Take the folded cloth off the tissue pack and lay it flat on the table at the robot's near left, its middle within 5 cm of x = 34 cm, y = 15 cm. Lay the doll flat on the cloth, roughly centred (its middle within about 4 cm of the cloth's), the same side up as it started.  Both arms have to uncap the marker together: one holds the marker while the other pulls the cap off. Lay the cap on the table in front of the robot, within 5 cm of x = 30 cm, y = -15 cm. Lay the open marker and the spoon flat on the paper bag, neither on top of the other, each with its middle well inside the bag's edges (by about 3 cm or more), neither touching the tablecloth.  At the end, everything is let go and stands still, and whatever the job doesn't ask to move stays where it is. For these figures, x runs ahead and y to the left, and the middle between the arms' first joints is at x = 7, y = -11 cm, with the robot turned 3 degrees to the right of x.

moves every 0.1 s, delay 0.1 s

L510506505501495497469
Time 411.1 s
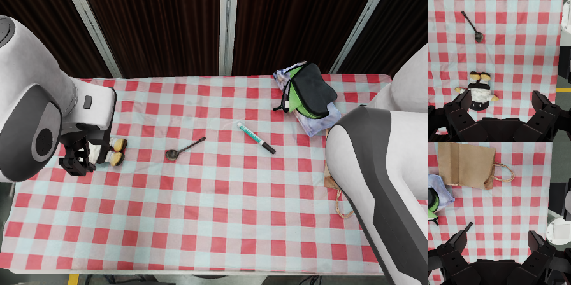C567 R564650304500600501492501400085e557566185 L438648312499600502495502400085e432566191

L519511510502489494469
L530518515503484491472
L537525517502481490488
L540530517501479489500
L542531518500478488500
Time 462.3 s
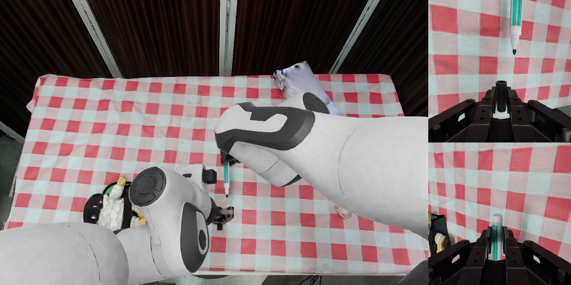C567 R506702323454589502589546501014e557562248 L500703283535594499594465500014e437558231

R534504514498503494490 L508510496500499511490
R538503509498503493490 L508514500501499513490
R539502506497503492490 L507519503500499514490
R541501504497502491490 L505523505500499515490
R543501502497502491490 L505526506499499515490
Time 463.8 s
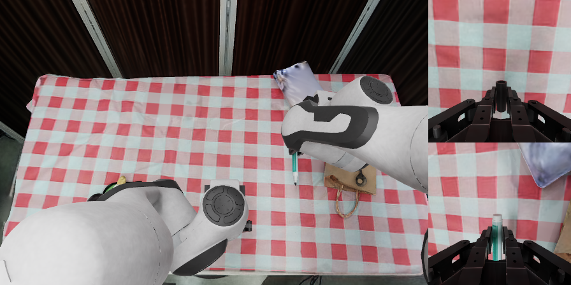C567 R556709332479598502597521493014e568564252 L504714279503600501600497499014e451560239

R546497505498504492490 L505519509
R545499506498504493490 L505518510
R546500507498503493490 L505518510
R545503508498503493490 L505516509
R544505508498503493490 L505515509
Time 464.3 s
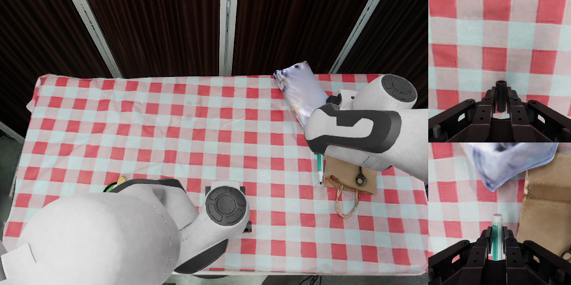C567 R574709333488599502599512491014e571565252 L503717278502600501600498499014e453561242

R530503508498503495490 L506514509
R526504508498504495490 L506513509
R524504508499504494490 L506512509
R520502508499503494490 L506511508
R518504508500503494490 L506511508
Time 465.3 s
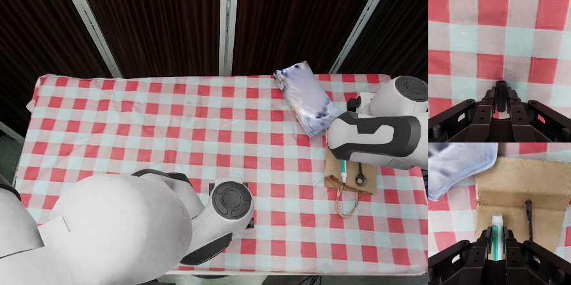C567 R591715334497600500599503487014e577568257 L505721281500600500600500501014e457563247

R503505508501502497490 L499497499
R502504508500502497490 L499496499
R502504508500502497490 L499495499
R502503509501502497490 L499495499
R502501509501502497490 L499495499
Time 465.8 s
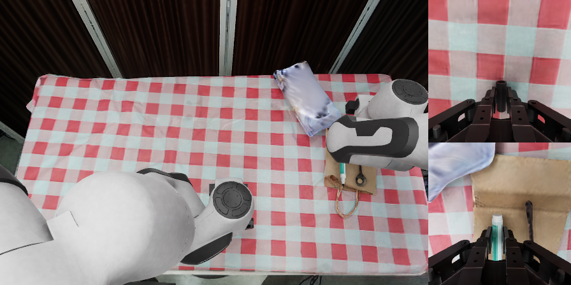C567 R591718334498600500599502487014e578570259 L505721281500600499600500501014e458564248

R502499508501502498490 L499496499
R502497508 L499496499
R502496508501501497490 L498497498
R502495508501501497490 L497498497
R502495508501501497490 L497499497
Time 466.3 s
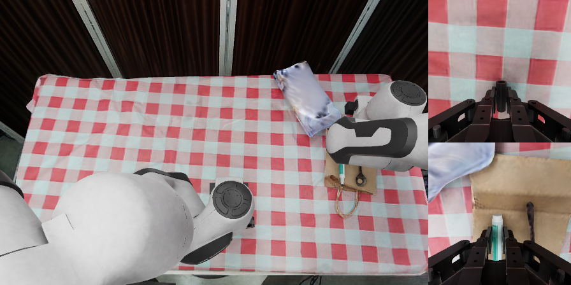C567 R591719334498600500599502487014e579570260 L505720281501600500600499501014e458564248

R502496507 L497500497
R501497504 L499500498
R501498501
hold
hold
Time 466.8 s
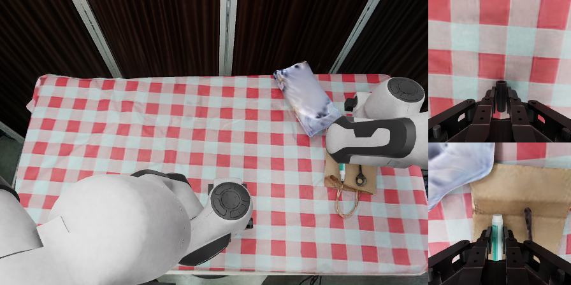C567 R592718336500600501599500486014e579570260 L505720281501600500600499501014e457563247

hold
hold
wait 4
R499499499500500500521 L501500501500500500521
R499499499500500500521 L501500500500500500521
R499493499500500500521 L501494500500500500521
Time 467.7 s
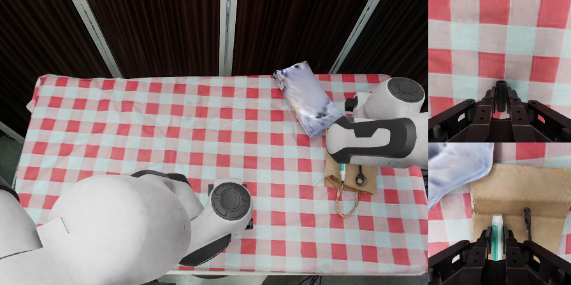C567 R592718336500600501599500486019e578570260 L505720281500600500600500500019e457563246

R499487499500500500511 L501488500500500500510
R499470499 L501471501
R499454499 L501456501
R498437499 L500441502
R498426498 L499431502
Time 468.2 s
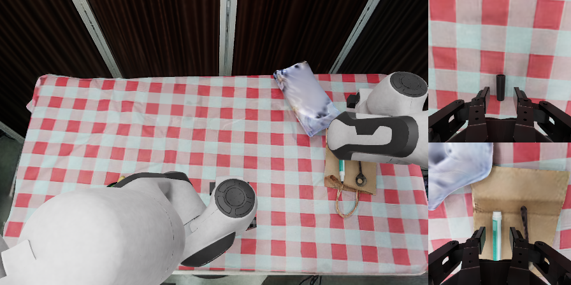C567 R592713337501600500599499486035e576568257 L505713280499600499600501501035e451561240

R498429496 L498434501
R498437495 L498441500
R497459495 L499463498
R496479496500499503500 L500482497
R495494497500499504500 L501497497
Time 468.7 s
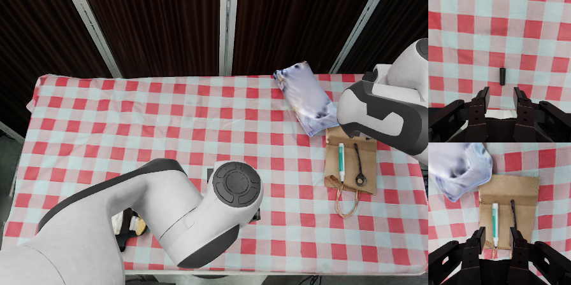C567 R593690337504600501599497485035e566561243 L505691281499600501600501501035e434558223

R495502497500499505500 L501505497
R495502498500499505500 L501507497
R495502498500499504500 L501507497
R496502498500499503500 L501506498
R496502499 L501505500
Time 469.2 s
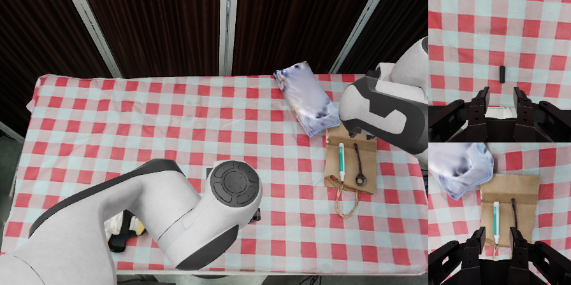C567 R593689336501600501599499485035e565560242 L504690281500600500600500501035e433558221

R497502499 L502504501
R499501500 L502503502
L502501502
L502500502
L501499502
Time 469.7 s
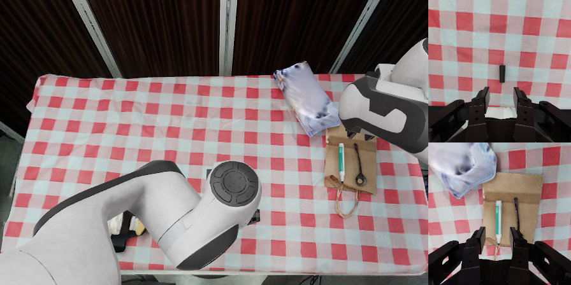C567 R592689336500600501599500486035e565560242 L505692280500600500600500500035e434558222

hold
hold
hold
hold
hold
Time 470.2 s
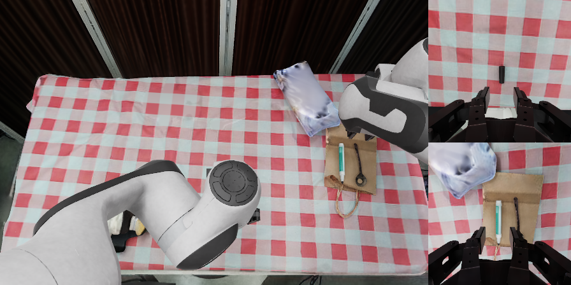C567 R592689336500600501599500486035e565560242 L505692281500600500600500501035e434558222

hold
hold
hold
hold
hold
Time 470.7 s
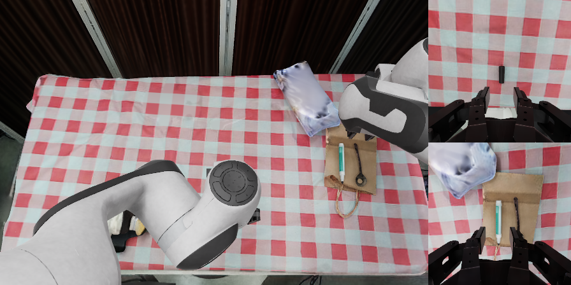C567 R592689336500600501599500486035e565560242 L505692281500600500600500500035e434558222

hold
hold
hold
hold
hold
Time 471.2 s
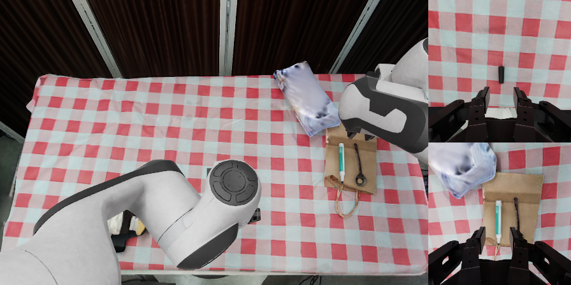C567 R592689336500600501599500486035e565560242 L505692281501600500600499500035e434558222

done
